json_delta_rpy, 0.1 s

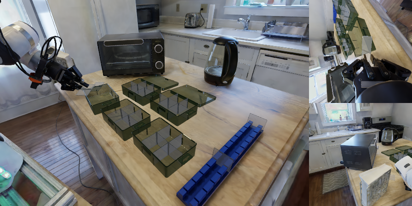R 404 72 54, 42 -67 -61, -33 52 -79, 23. Camera 9 -560 384, 71 45 -54, 52 -85 -4

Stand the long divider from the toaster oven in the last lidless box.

{"arm": {"position": {"x": 0.8, "y": -0.5, "z": 5.6}, "rotation": {"roll": 0.1, "pitch": -0.1, "yaw": 0.0}, "grip": 0.00}}
